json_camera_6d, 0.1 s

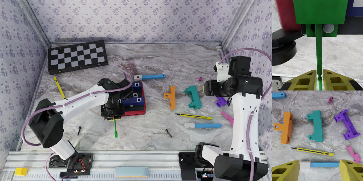R 333 -5 808, -1 4 100, 100 -2 1, 50. L -102 133 911, 0 57 82, 99 -11 8, 5. Camera 953, 0 -50 -86
{"right": {"position": [0.333, -0.005, 0.808], "rotation": [-0.022, -0.999, 0.038, 1.000, -0.021, 0.007], "gripper": 0.050}, "left": {"position": [-0.102, 0.133, 0.911], "rotation": [-0.133, -0.812, 0.568, 0.991, -0.107, 0.079], "gripper": 0.005}}

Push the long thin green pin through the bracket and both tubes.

{"right": {"position": [0.333, -0.005, 0.809], "rotation": [-0.021, -0.999, 0.036, 1.000, -0.021, 0.008], "gripper": 0.050}, "left": {"position": [-0.105, 0.132, 0.917], "rotation": [-0.118, -0.814, 0.569, 0.993, -0.089, 0.078], "gripper": 0.000}}
